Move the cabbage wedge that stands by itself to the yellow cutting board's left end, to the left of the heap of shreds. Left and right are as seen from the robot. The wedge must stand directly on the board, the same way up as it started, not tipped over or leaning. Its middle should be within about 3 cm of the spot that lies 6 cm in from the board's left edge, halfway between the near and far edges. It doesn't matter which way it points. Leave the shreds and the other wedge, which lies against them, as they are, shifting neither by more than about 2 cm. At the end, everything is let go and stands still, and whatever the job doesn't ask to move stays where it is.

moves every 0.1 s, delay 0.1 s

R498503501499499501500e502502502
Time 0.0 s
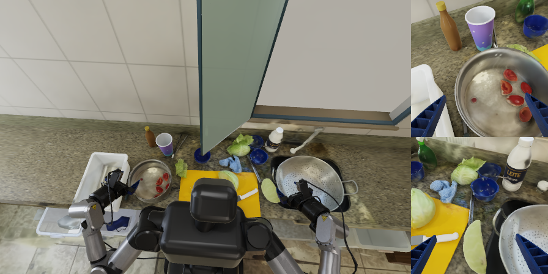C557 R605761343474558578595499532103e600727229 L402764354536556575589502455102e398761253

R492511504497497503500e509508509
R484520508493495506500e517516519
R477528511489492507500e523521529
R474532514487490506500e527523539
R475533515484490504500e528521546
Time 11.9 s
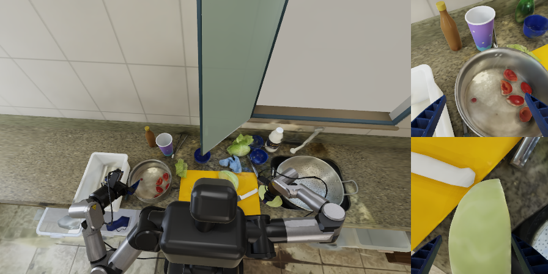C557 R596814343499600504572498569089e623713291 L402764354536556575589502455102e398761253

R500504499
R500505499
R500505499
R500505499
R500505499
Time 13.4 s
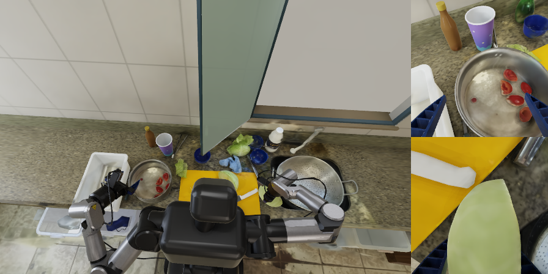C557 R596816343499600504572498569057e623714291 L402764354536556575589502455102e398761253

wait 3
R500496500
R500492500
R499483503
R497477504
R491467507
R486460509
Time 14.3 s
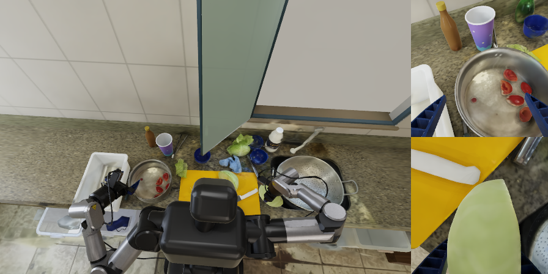C557 R594810342498600503573499568057e623710290 L402764354536556575589502455102e398761253

R481458512
R478459512
R474461512
R472462513
R471462513
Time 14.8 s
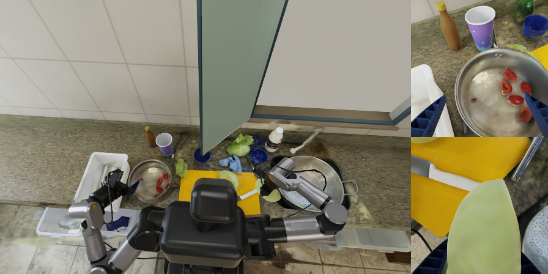C557 R585791345499600502573499568057e621707294 L402764354536556575589502455102e398761253

R470462514
R470463513
R472462513
R477466512
R480470511e486474515
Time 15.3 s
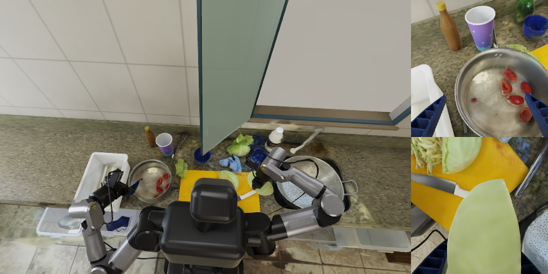C557 R571775348498600502573500568057e618703303 L402764354536556575589502455102e398761253

R489482508
R496493506
R498498503
R498498503
R499498503
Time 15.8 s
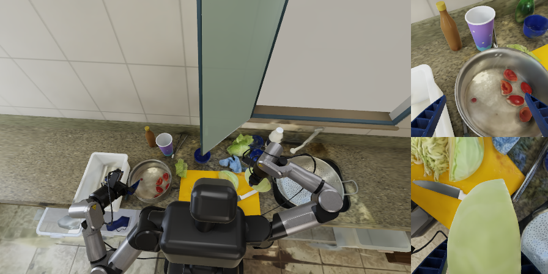C557 R567769350499600504573498569057e615698306 L402764354536556575589502455102e398761253

R499498502
R499499502
hold
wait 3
R498500501500498500490e499500503
R492502505500493500490e496501509
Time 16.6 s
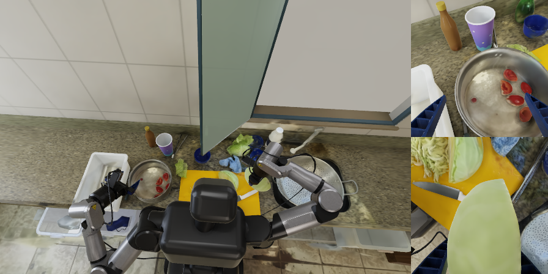C557 R567769351499600504572498569057e615698308 L402764354536556575589502455102e398761253

R483505510501487500490e492503519
R473508513501480500490e487504527
R463510515502474500490e481504534
R455511516503469499490e474504539
R448513515503465499490e467505542
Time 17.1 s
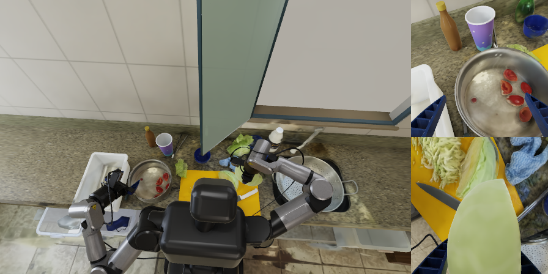C557 R555773358497600507545495589057e608699319 L402764354536556575589502455102e398761253

R441515512503462498490e460505543
R437516508503459497490e453505542
R433518502503456497490e447504538
R431520496504456496490e442504533
R432521490505456495490e438505528
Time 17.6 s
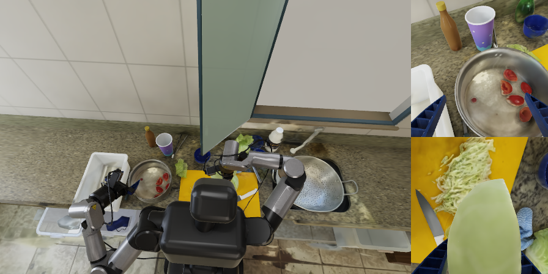C557 R524781363495599510473489595057e587702339 L402764354536556575589502455102e398761253

R434522483505455495490e437505521
R438522478504457494490e437505514
R444523475504459494490e439506508
R450522474505462494490e443506502
R459522472504466494490e449506498
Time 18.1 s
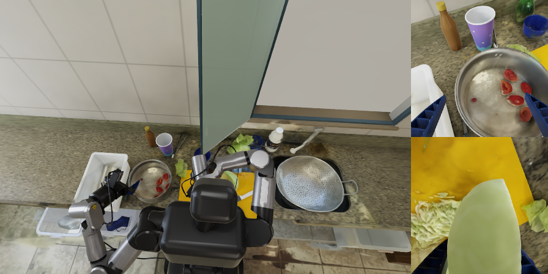C557 R492792355495599515412488547057e557705349 L402764354536556575589502455102e398761253

R466519473504470495490e457506496
R475516478503476496490e466505495
R482512483502483497490e475504495
R490508491502490498490e484502496
R496503497501496499490e493501498
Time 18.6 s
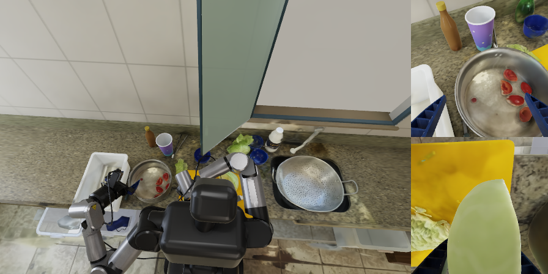C557 R477800344495598518400494504057e538707348 L402764354536556575589502455102e398761253

R500501500
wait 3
R501501501
R501502502498500499490
R500503502
R500503503e499496499
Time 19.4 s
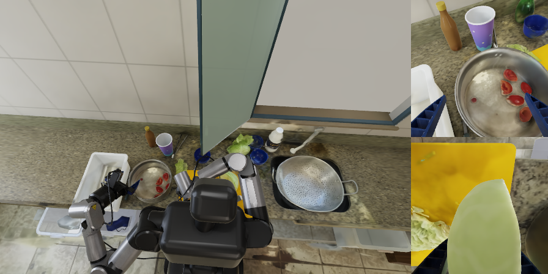C557 R477801344495598517400495502057e537708347 L402764354536556575589502455102e398761253

R500503502498500500490e500495499
R500502504
R500501504
R500502503498501500490
R500502503
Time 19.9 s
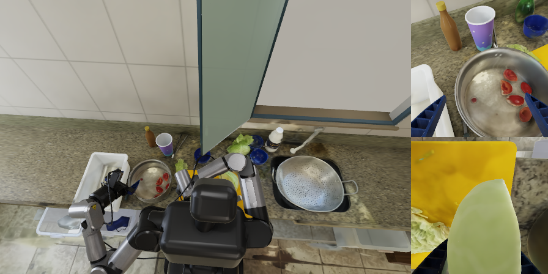C557 R477802345496599515400495502057e537707347 L402764354536556575589502455102e398761253

R500503504498501500490
R500503503
R500503503498500500490
R499503502497500500490
R500502502
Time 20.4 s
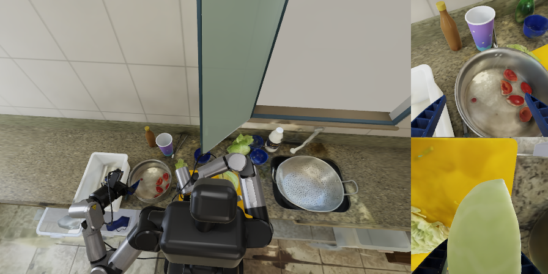C557 R477803347496599512400496502057e537708348 L402764354536556575589502455102e398761253

R499502502e499497499
R499502502498500500490e498497499
R500502504
R500502503499501500490
R500503502498500499490
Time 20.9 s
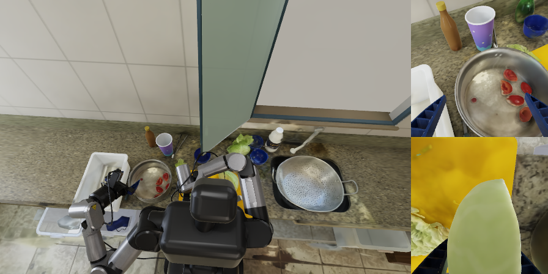C557 R476804348496599510400496503057e537708348 L402764354536556575589502455102e398761253

R499503502
R500502502
R500503501498500500490
R501503502
R500503503498501500490
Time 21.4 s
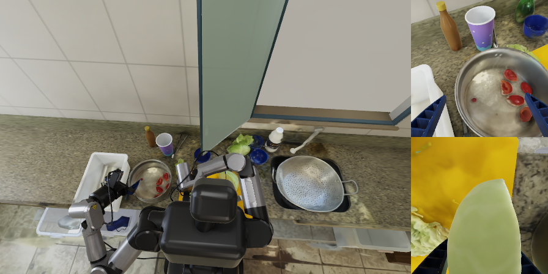C557 R476805349497600507400497502057e537710348 L402764354536556575589502455102e398761253

R500503502497501500490
R500503502
R500503502498500500490
R500503501
R500503501498501499490
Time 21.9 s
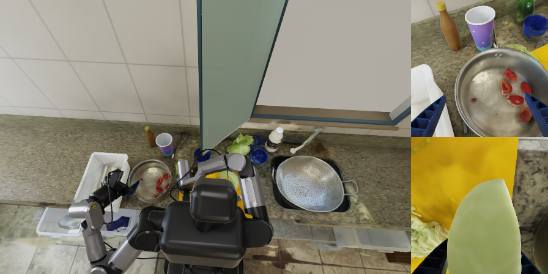C557 R476806350497600504400497502057e538711348 L402764354536556575589502455102e398761253

R500503501e497498499
R500503502498500500490e498498499
R499502503
R499502504498500500490
R499502503
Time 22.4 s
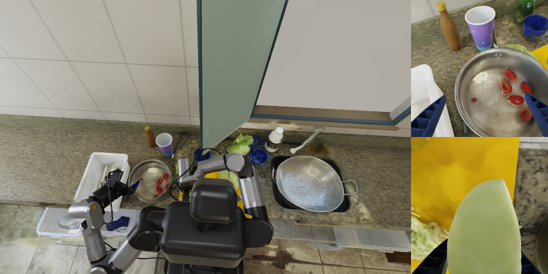C557 R476808351497600501400497502057e537712348 L402764354536556575589502455102e398761253

R500502501
R500502500498501500490
R500503501
R499503502498500499490
R499503501498500499490
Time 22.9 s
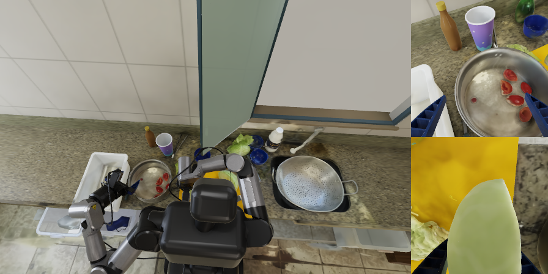C557 R476808353498600499400498503057e537713348 L402764354536556575589502455102e398761253

R499503502498501500490
R500503502497500500490
R500502501e498497499
R499502499e498496499
R500503501
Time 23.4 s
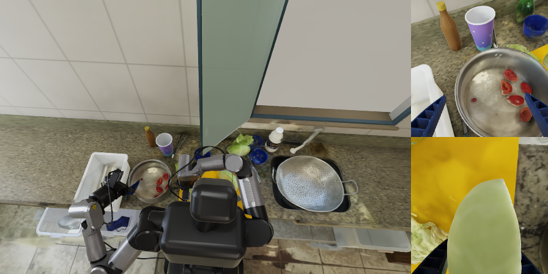C557 R476810353498600495400499503057e536714348 L402764354536556575589502455102e398761253

R500504501
R500504500
R500503500
R499503500
R499504500
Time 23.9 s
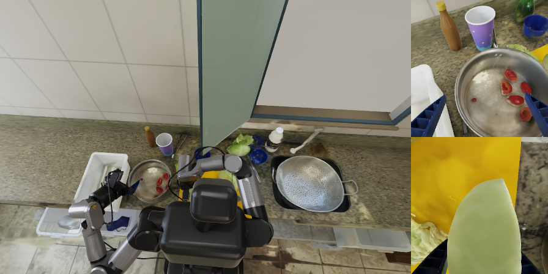C557 R476811354499600496400499503057e535714348 L402764354536556575589502455102e398761253

R500505499
R500505499
R500503499
R500503499
R500504500
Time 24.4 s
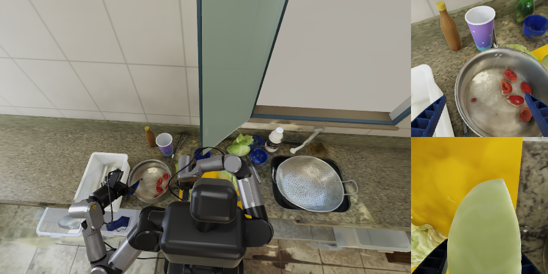C557 R476813353499600496400499503057e535715348 L402764354536556575589502455102e398761253

R500505500
R500505500
R500503499
R500503499
R499504499
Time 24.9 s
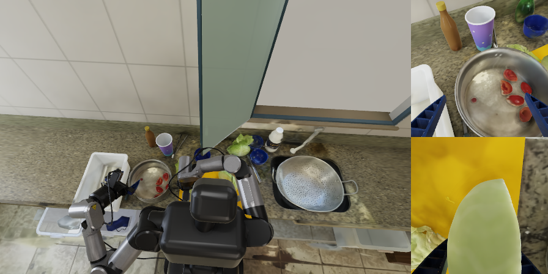C557 R476814354499600496400499503057e535716348 L402764354536556575589502455102e398761253

R500504499
R500504500
R500504500
R500505500
R500500500
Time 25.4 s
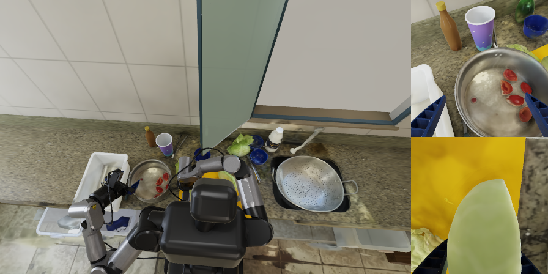C557 R476815353499600496400499503057e534717348 L402764354536556575589502455102e398761253

hold
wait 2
R500500500500500500521
R500501500500500500521
R500501500500500500518
hold
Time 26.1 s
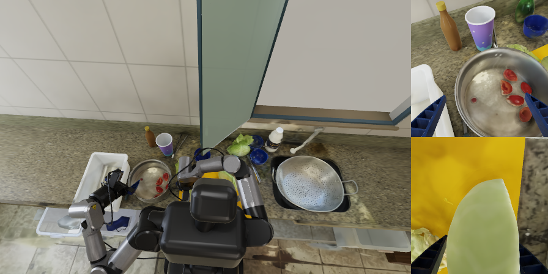C557 R476815353498600496400499503075e534717348 L402764354536556575589502455102e398761253

hold
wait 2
R500487500
R500474500
R499455501501500500513
R499445501501500500513
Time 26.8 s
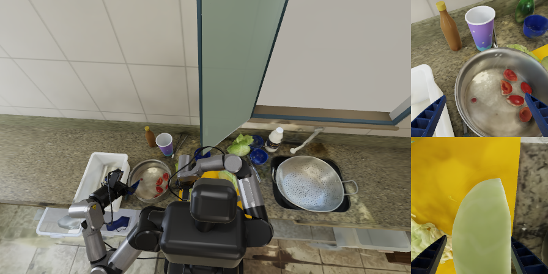C557 R476809353499600495400499503079e535713348 L402764354536556575589502455102e398761253

R497440502501500501520
R498440502500500501514
R498463501500499501508
R498487502
hold
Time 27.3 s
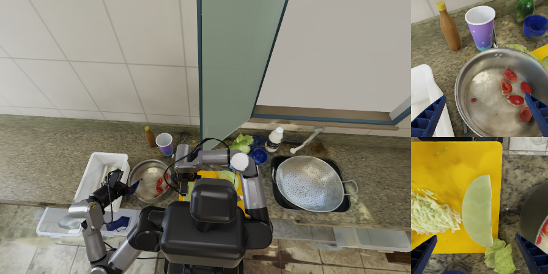C557 R475786353498600495400498503101e538701346 L402764354536556575589502455102e398761253

hold
hold
hold
hold
hold
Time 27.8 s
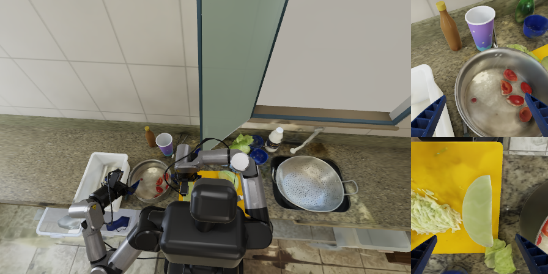C557 R476785353498600495400499502101e538701346 L402764354536556575589502455102e398761253

hold
hold
hold
hold
hold
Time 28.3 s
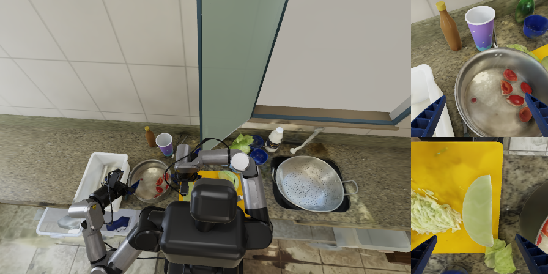C557 R476785353498600496400499502101e538701346 L402764354536556575589502455102e398761253

hold
hold
hold
hold
hold
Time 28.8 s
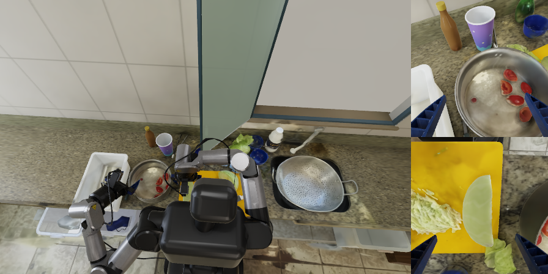C557 R476785353498600496400499502101e538701346 L402764354536556575589502455102e398761253

done
